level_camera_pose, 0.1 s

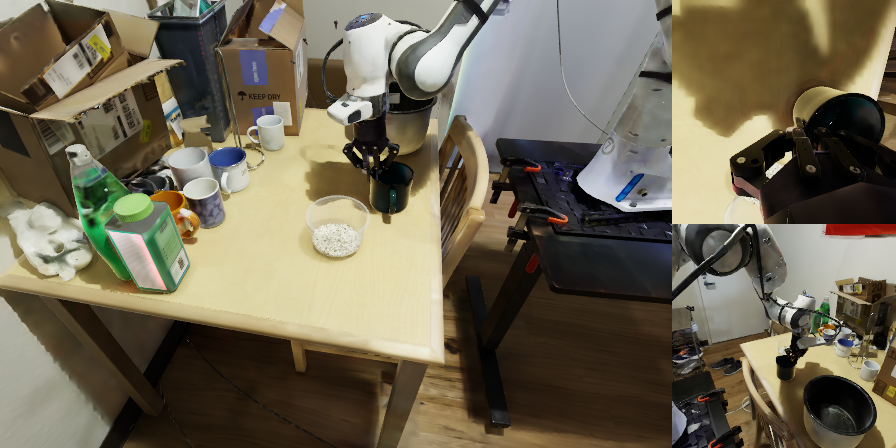R 89 516 730, 11 99 -4, 97 -12 -21, 9. Camera 590, 0 68 73, 100 0 0
R522629432511599496597488479009

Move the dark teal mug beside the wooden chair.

R524629433510599498598489483000
